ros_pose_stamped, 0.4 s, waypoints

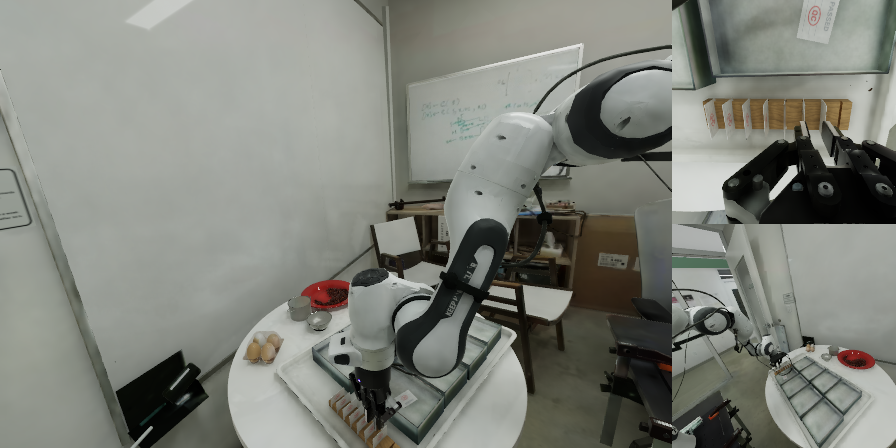R 626 164 68, 3 1 -100, -95 30 -3, 21. Camera 400 572 628, 55 -80 -24, -83 -55 -9
pose: {position: {x: 0.6261, y: 0.1636, z: 0.0682}, orientation: {x: -0.593, y: 0.805, z: -0.005, w: 0.016}}
gripper: {position: 0.0213}

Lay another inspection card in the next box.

pose: {position: {x: 0.6107, y: 0.1651, z: 0.0551}, orientation: {x: -0.599, y: 0.800, z: -0.007, w: 0.018}}
gripper: {position: 0.0209}
